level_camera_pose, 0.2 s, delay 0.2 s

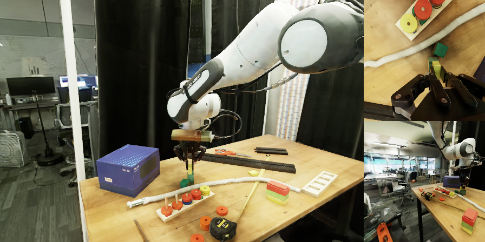R 24 381 772, 0 100 0, -99 0 11, 14. Camera 448, -1 24 97, 100 3 0
R506595443500600500401500511014

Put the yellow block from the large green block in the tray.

R506595442500600500401500510000
